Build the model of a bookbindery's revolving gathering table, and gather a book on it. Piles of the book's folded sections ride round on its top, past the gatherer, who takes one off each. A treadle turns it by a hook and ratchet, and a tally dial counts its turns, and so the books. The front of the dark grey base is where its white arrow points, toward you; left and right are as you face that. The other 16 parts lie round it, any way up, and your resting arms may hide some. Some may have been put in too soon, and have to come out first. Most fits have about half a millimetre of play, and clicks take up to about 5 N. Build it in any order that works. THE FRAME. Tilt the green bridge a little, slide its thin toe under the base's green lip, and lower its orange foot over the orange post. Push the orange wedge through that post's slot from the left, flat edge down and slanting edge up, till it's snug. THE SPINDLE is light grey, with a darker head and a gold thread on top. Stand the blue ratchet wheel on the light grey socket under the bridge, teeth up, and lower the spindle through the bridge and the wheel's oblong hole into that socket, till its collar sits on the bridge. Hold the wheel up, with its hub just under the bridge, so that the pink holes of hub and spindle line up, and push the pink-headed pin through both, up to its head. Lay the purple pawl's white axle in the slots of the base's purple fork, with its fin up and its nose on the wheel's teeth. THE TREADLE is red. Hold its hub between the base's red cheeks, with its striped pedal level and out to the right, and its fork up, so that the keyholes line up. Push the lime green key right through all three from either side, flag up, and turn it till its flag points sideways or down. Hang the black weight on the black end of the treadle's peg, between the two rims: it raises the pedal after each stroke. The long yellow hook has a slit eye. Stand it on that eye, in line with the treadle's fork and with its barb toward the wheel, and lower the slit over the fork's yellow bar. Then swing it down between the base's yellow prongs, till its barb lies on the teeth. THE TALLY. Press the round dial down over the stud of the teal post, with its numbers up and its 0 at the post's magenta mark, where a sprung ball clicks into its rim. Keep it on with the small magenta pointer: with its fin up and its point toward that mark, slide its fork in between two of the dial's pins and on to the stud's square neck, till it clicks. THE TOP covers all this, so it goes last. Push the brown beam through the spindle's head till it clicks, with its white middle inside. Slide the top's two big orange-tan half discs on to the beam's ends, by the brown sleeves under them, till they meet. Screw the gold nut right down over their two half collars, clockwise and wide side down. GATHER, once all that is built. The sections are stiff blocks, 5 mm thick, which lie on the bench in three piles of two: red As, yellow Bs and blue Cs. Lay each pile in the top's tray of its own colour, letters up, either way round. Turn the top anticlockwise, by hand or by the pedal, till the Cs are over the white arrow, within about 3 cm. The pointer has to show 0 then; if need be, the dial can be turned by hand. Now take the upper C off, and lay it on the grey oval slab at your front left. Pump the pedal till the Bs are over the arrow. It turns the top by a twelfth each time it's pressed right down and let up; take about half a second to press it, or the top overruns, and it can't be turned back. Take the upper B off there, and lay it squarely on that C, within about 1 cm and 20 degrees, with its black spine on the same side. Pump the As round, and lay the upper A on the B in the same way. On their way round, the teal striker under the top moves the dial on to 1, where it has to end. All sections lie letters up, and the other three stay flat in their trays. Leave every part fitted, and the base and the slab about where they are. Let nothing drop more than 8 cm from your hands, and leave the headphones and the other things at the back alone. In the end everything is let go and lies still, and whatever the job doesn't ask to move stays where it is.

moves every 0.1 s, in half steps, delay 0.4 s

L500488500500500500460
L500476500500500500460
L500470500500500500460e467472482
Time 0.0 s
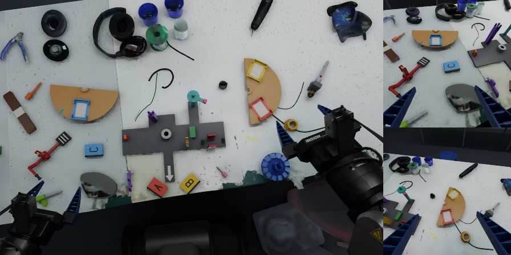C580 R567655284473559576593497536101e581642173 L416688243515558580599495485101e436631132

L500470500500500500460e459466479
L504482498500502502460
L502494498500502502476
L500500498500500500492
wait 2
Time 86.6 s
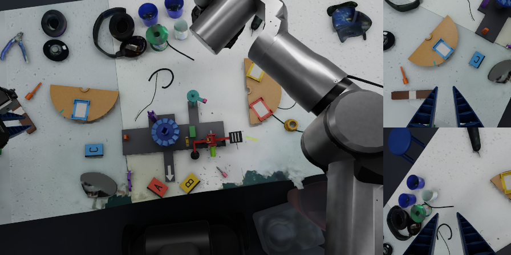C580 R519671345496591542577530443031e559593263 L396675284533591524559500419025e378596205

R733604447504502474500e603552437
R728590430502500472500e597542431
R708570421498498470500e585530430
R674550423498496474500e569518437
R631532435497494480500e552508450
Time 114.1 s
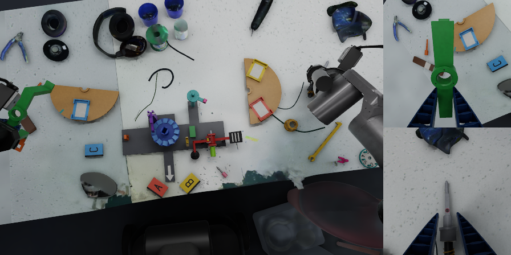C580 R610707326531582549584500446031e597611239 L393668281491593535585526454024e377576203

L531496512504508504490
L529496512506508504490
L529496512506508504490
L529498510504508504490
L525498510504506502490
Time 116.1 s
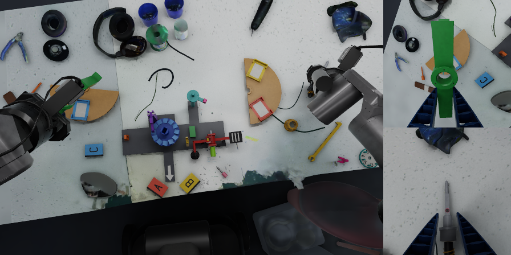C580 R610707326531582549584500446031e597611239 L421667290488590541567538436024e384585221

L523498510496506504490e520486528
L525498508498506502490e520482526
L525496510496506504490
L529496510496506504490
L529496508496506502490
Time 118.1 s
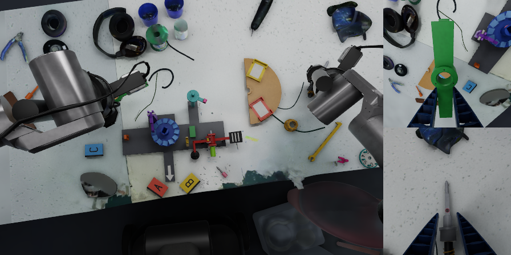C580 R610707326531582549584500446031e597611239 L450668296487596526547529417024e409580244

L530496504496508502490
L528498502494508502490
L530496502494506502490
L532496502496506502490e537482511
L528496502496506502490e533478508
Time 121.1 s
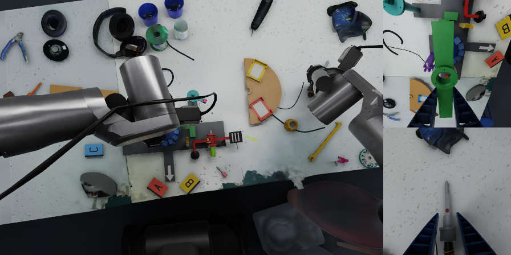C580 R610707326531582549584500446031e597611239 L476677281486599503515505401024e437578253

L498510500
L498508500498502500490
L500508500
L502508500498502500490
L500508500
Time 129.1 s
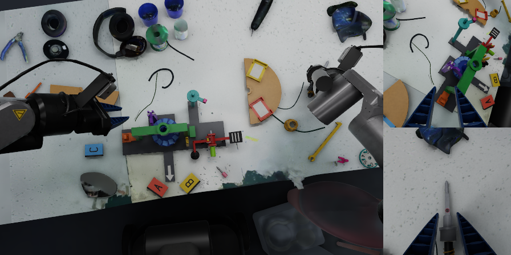C580 R610707326531582549584500446031e597611239 L456678292557578526566477428032e391584229

L474500502502492500500e495498490
L494502500
L498502498
L498502500
hold
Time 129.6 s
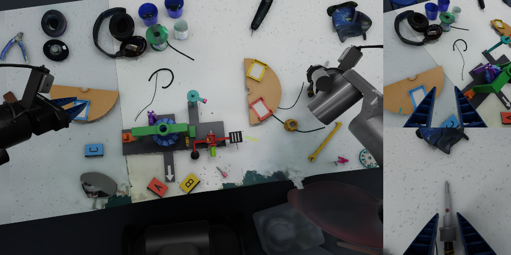C580 R610707326531582549584500446031e597611239 L430676298547573551585479452032e382582216

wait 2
L495502508502496500500e502500504
L492502529506490498500e503508508
L484506555510480497500e509522517
L472512578514470495500e512534521
L456520587516460497500e516544525
L435532588514452499500e520550526
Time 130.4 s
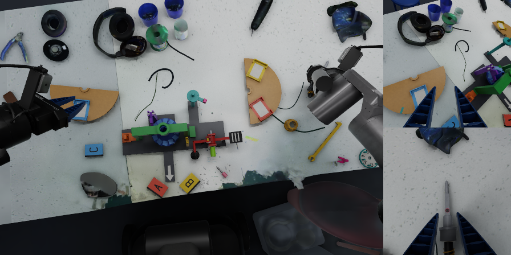C580 R610707326531582549584500446031e597611239 L430676299546572552586480453032e382582216

L418544576512448501500e522558524
L400556557508442505500e525564520
L390572528501438508500e527564516
L390582498495440510500e529562512
L398586470489444509500e527558508
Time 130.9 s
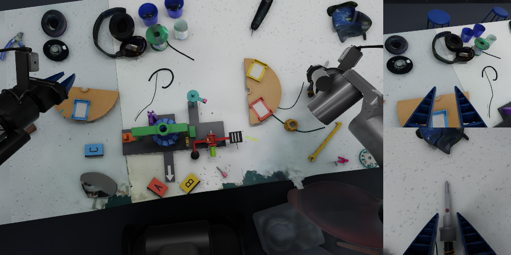C580 R610707326531582549584500446031e597611239 L417681321524562575597483483032e386592221

L407582451485450509500e526552504
L428572443485458509500e522544500
L450556448487468507500e518534499
L476536466490482503500e512520499
L491514487496494500500e504508500
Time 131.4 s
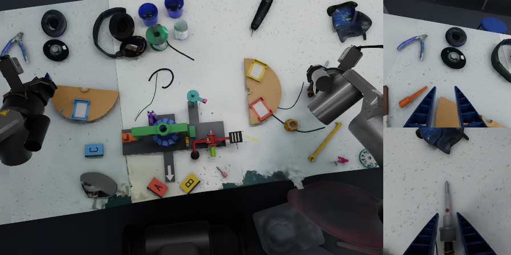C580 R610707326531582549584500446031e597611239 L388699323477564573593493535032e392607225

hold
hold
hold
hold
L496512504500500500468
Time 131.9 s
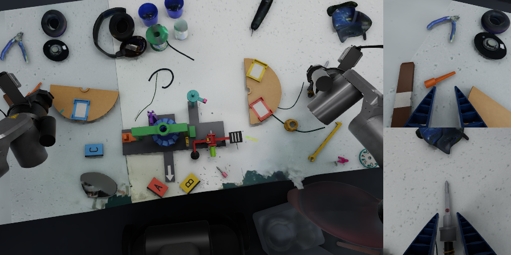C580 R610707326531582549584500446031e597611239 L379709314461568562585500553032e396614225

L495522510500500500468
L497528512500500500483
L497526512
L493522512
L493518516
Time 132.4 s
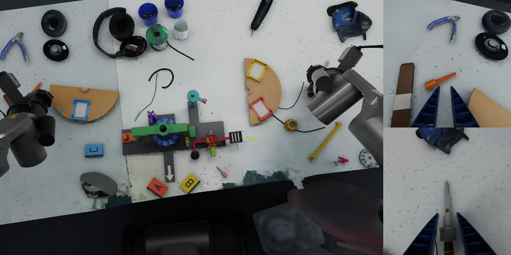C580 R610707326531582549584500446031e597611239 L378710315461568562585500553009e397615226

L495510510
L495502510
L491500511
L487500509
L485500507
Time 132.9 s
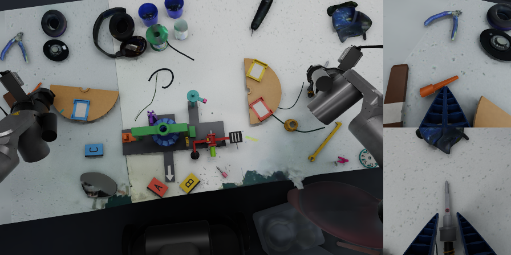C580 R610707326531582549584500446031e597611239 L376716318461568562585500553000e403620228

L492500503
L494492502
L492486499
L493480491
L499478484
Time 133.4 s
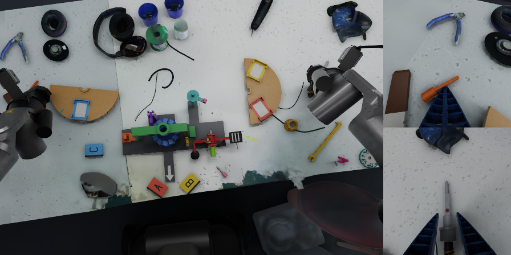C580 R610707326531582549584500446031e597611239 L373716319461568562585500553000e405621229

L505480480
L503482482
L505490490
L502496498
hold
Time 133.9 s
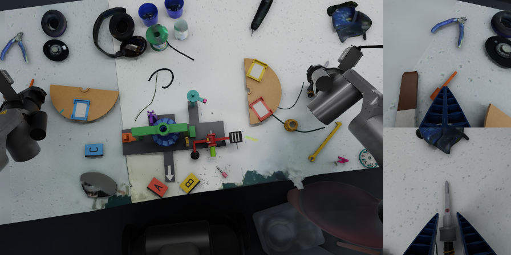C580 R610707326531582549584500446031e597611239 L372712317461568562585500553000e400617227

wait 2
L501502492494512498536
L499504486490526495536
L493502489494518498526
L495502490494516500507
L501504488492522497500
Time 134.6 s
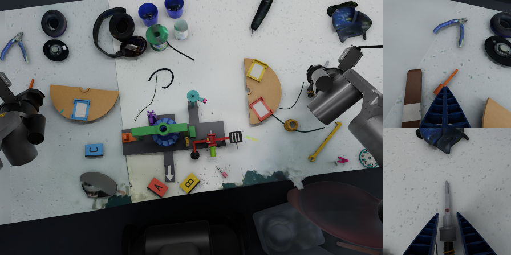C580 R610707326531582549584500446031e597611239 L372710315463569562586500551005e396614225

L491502487494520498500
L491504491494518498500
L494506494494518498500
L494504496494518500500
L498504498496510500500
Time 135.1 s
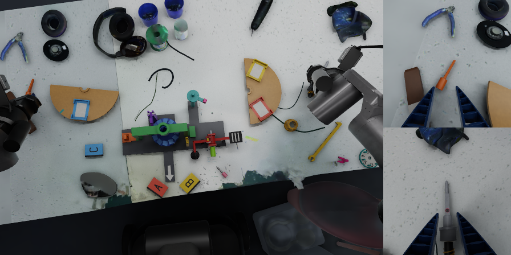C580 R610707326531582549584500446031e597611239 L372712312477574564594500534036e393610224

L498502504
L502506506
L502506506
L502506506
L501506508
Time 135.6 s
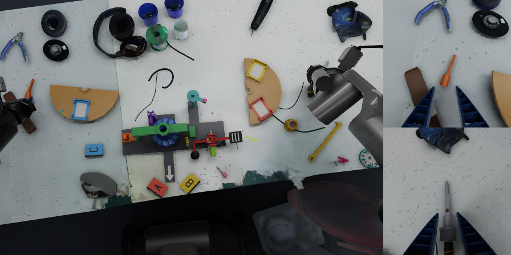C580 R610707326531582549584500446031e597611239 L370713310486577563598500522036e393608225

L502504506
L502504506
L502506506
L502506506
L502506506
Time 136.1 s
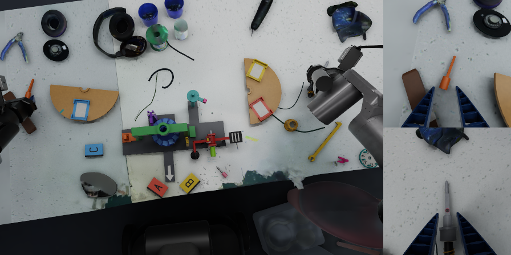C580 R610707326531582549584500446031e597611239 L370714312486577562598500522036e396611227

L501506508
L502504506
hold
hold
hold
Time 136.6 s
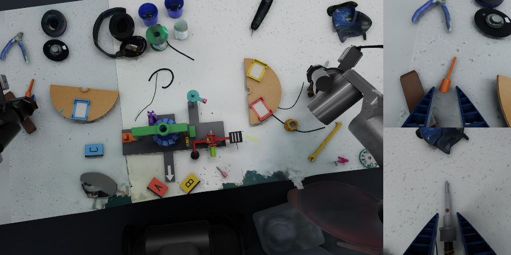C580 R610707326531582549584500446031e597611239 L370716313486577562598500522036e398613228

hold
hold
L502500502500500500471
L502500500500500500471
L500500500500500500484
L498500500500500500491
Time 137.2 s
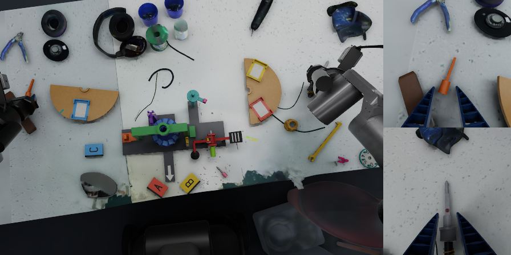C580 R610707326531582549584500446031e597611239 L370716313486577563598500522036e400614229

L498500500500500500491
L502502498500500500491
hold
hold
hold
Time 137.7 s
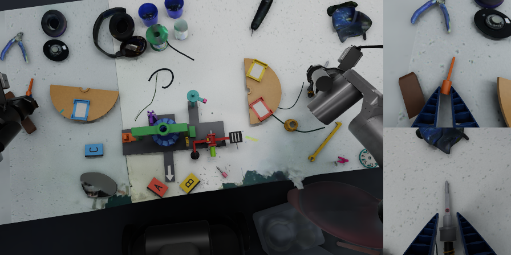C580 R610707326531582549584500446031e597611239 L370716314486577563598500522016e400614229

hold
L500498496500496500490
L502498494500494500490
L508498495500494500490
L508500495500492500490
L508500495500492498490
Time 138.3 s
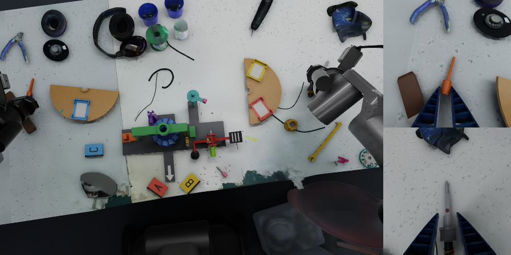C580 R610707326531582549584500446031e597611239 L370716313486577563598500522016e399614229

L506498494500492498490
L504498496500494500490
L506500496500494500490
L506500494500492500490
L506500494500492498490
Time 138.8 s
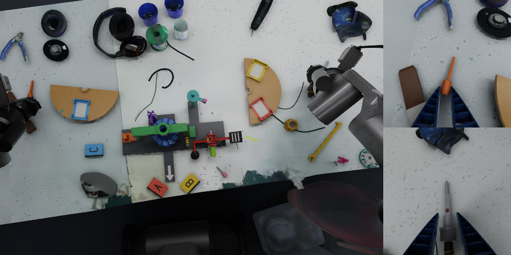C580 R610707326531582549584500446031e597611239 L371716311482577561596500529016e397612227

L506500494502492498490
L504500496
L504502498
hold
hold
